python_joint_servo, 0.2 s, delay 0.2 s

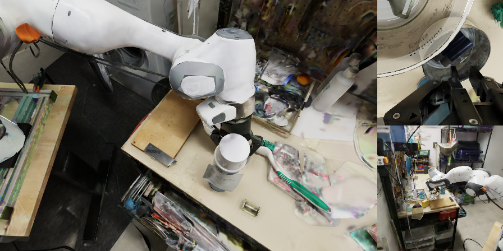R joints 21 53 -32 -65 1 123 110, 808 -72 44, 17 -40 -90, 92 -26 28, 22. Camera 687 -285 651, -3 45 -89, 100 6 0
arm.servo_j([0.362, 0.927, -0.559, -1.135, 0.020, 2.155, 1.920])
arm.gripper.move(0.022)

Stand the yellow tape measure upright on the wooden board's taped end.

arm.servo_j([0.393, 0.833, -0.553, -1.152, 0.020, 2.073, 1.887])
arm.gripper.move(0.023)
